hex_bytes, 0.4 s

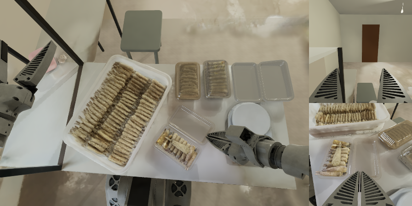R 160 675 69, -48 83 28, 56 4 83, 4. L -336 329 256, 8 11 99, 100 0 -8, 119. Base. Camera 755, -8 95 30, 100 8 0

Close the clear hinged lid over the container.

63492F78A7518F67CBF48800800800800800800017800800800
